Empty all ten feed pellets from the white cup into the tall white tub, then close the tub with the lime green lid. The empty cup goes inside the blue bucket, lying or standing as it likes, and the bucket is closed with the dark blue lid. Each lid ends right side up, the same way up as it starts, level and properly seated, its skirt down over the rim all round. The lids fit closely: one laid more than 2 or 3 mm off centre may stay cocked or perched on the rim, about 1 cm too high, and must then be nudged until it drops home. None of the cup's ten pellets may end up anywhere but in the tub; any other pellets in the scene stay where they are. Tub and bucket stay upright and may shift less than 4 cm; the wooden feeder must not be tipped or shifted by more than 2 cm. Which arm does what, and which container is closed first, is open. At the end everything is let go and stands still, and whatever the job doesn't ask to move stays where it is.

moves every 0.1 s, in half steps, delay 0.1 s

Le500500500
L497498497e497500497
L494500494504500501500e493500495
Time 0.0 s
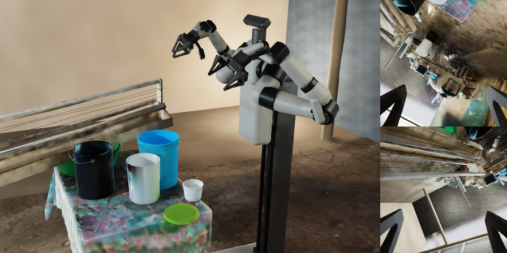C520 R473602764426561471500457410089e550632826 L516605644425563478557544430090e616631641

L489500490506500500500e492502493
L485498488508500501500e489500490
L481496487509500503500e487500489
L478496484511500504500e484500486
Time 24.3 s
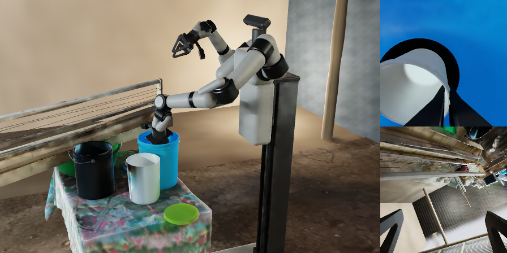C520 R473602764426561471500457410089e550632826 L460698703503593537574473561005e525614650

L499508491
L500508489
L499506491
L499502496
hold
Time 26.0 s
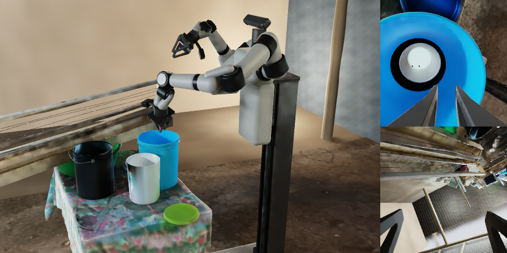C520 R473602764426561471500457410089e550632826 L463672698499591541571472564020e532601642

L533486437518476498500
L528490444515478499500
L530500434515476501517
L532498439521474501517
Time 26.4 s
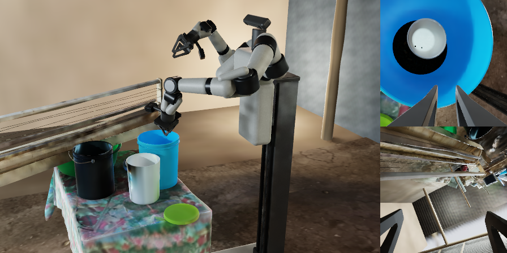C520 R473602764426561471500457410089e550632826 L469671686493587549560464571023e543601633

L526500450515478499509
L525510443515476499500
L529510449523474502500
L525508460515480499500
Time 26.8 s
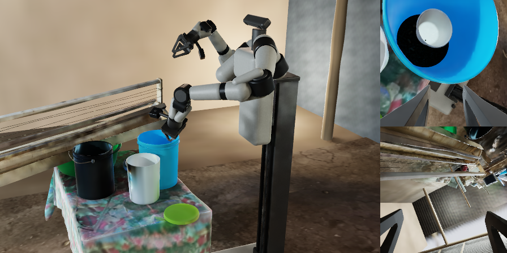C520 R473602764426561471500457410089e550632826 L474672677484580558549455575036e555600627

L526518456513478498500
L524520462523474502500
L537536445526468499500
L540546442525468496500
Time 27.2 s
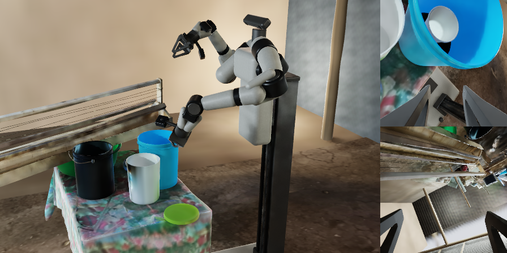C520 R473602764426561471500457410089e550632826 L479676669473572564537446576036e565600624

L536544451526468499500
L538546454526468499500
L541550451527468497500
L538548452527470497500
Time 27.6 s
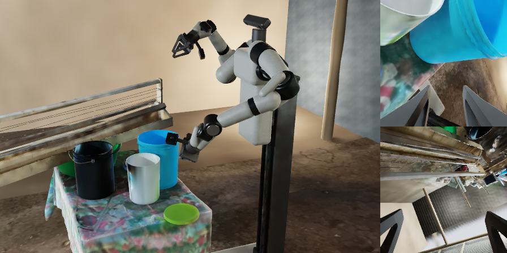C520 R473602764426561471500457410089e550632826 L485684659458560568520433571036e574602622

L538546454526470499500
L538544454526468499500
L541544451526468499500
L540544448526468499500
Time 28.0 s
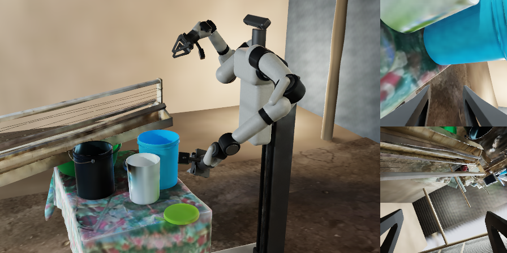C520 R473602764426561471500457410089e550632826 L491693650444548567506421561036e579605622

L538544448525470501500
L537544450525470501500
L524528468515482499500
L518528468515482501500
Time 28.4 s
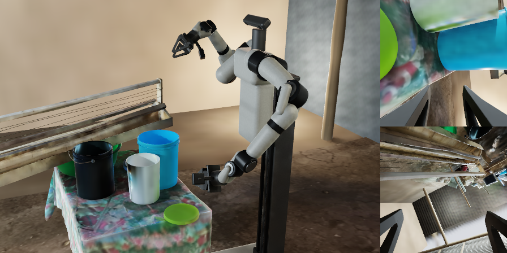C520 R473602764426561471500457410089e550632826 L499703640431538562493412547036e581610622

L513530458522476504500
L514530460516480502500
L514534473516482502500
L503534467521478506500
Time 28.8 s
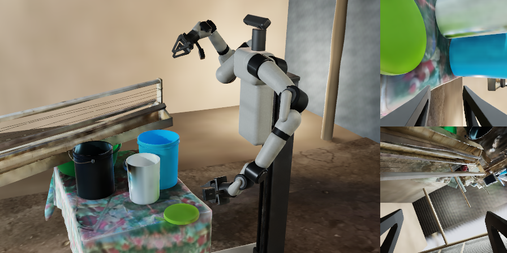C520 R473602764426561471500457410089e550632826 L503710632423533555487408537036e582616623

L503532463516480504500
L513540471517482500500
L502536471520480503500
L499536466518480504500
